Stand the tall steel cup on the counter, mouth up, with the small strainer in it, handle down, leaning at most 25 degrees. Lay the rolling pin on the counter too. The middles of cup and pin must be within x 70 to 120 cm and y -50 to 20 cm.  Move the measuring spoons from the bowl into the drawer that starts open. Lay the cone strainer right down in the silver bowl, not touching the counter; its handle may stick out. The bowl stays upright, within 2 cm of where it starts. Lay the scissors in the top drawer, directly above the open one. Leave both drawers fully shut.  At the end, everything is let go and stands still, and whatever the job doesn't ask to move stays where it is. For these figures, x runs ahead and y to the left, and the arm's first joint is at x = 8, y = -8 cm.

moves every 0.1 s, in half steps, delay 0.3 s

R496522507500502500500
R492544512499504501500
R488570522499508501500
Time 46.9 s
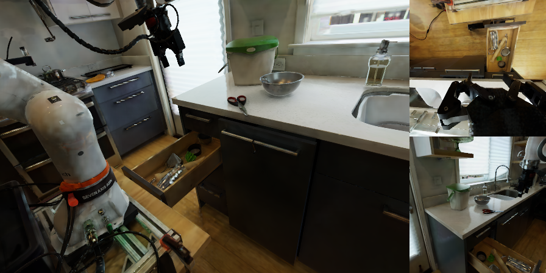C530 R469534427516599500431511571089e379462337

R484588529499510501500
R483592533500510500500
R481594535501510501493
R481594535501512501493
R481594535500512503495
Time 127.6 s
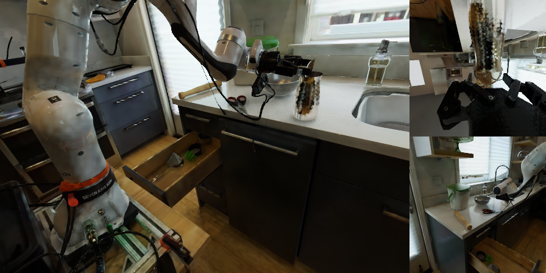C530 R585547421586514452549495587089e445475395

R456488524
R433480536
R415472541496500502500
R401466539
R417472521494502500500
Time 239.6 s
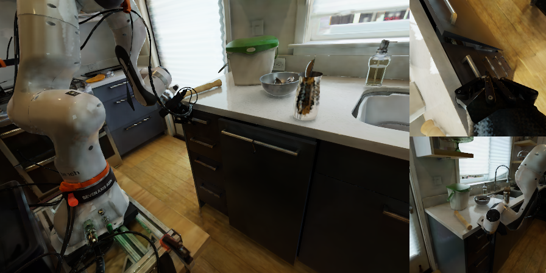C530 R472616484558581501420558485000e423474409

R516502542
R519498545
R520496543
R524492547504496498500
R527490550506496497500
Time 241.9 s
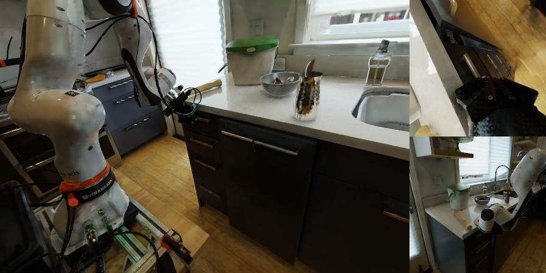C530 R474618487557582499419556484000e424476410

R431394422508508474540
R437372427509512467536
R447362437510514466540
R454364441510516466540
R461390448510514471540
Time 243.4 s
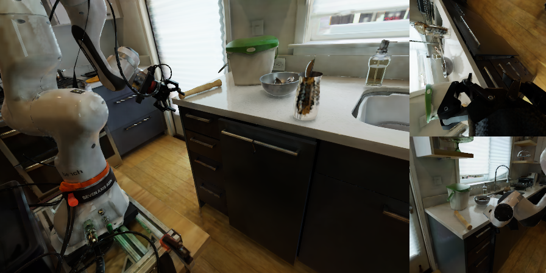C530 R461583471578562494438578497089e408460388

R503496500
R506498503
R506500503
R503502503
R502502504
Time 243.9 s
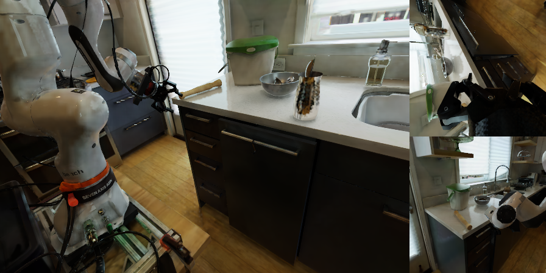C530 R459583470578562495438578498089e408459387

R502502504
R500502503
R500504503
R500504503
R500504503
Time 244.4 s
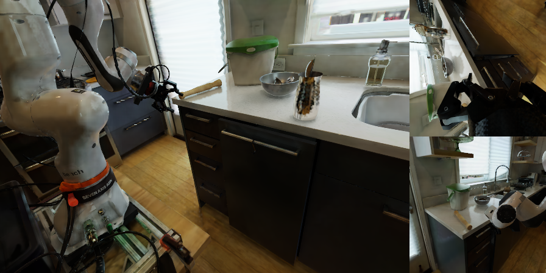C530 R460582470579562495438579498089e408459387

R500504503
R499504501
R499504501
R499504501
R499504501
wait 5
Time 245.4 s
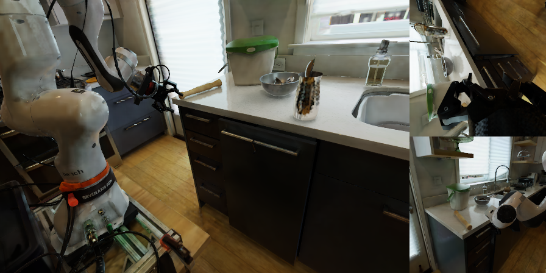C530 R459583470578562496438578498089e408459387

hold
hold
hold
hold
hold
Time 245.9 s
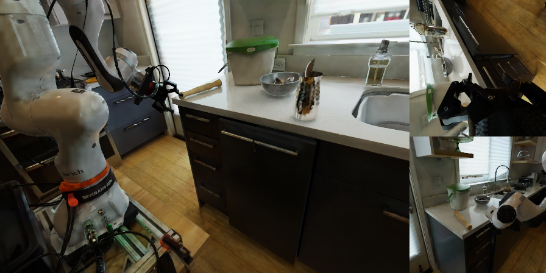C530 R459583470578562496438578498089e408459387

hold
hold
hold
hold
hold
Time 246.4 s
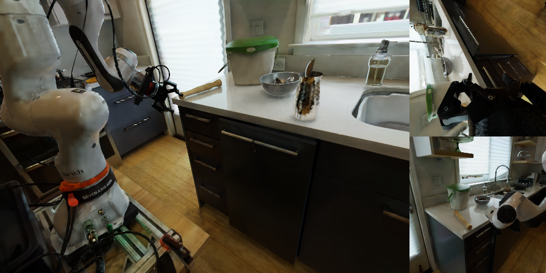C530 R459583470578562496438578498089e408459387

done
